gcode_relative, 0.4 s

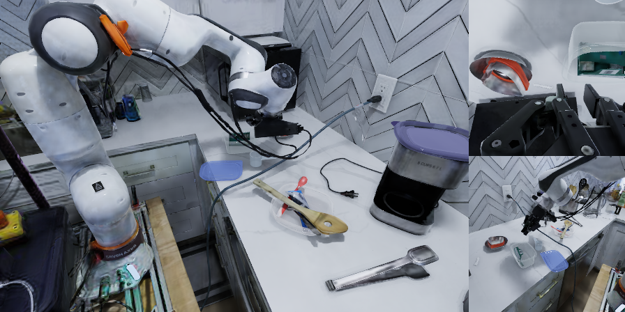R 567 140 131, 22 63 -74, -94 33 1, 29. Camera 125 -547 544, 35 75 -56, 89 -45 -4

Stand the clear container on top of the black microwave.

G91 G1 X11.0 Y25.0 Z-42.7 A0.2 B-0.2 C0.4 S29.2
